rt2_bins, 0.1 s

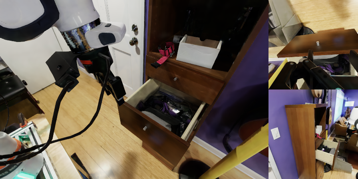R 369 -229 17, 10 -20 -97, 12 97 -19, 69. Camera 225 -475 318, 49 53 -70, 71 -70 -3

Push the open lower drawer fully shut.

0 130 123 119 128 126 132 78
